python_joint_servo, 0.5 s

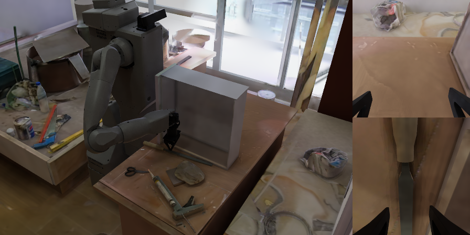R joints -28 -46 71 121 51 30 85, 313 -84 49, -1 1 -100, -17 98 1, 46. L joints -31 3 2 -125 4 26 0, 444 244 132, 93 0 -37, 0 -100 0, 89. Camera 1199 -1331 1299, -47 68 -56, 82 57 0
right.servo_j([-0.494, -0.810, 1.241, 2.117, 0.889, 0.527, 1.480])
right.gripper.move(0.046)
left.servo_j([-0.539, 0.053, 0.041, -2.187, 0.062, 0.460, 0.006])
left.gripper.move(0.089)

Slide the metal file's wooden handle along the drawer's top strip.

right.servo_j([-0.540, -0.817, 1.280, 2.083, 0.898, 0.514, 1.439])
right.gripper.move(0.045)
left.servo_j([-0.539, 0.051, 0.037, -2.189, 0.060, 0.463, 0.004])
